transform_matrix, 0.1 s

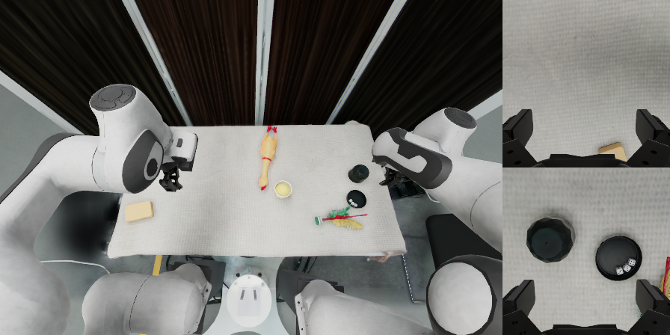R 463 -422 186, 0 0 -100, -99 -17 0, 85. L 333 256 315, 1 -2 -100, -100 -3 -1, 85. Camera 121 19 896, 40 4 -92, 11 -99 0
right matrix: 0.170 -0.985 0.000 0.463 -0.985 -0.170 0.000 -0.422 0.000 0.000 -1.000 0.186; gripper: 0.085
left matrix: 0.034 -0.999 0.010 0.333 -0.999 -0.035 -0.021 0.256 0.021 -0.009 -1.000 0.315; gripper: 0.085

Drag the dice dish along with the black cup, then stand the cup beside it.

done
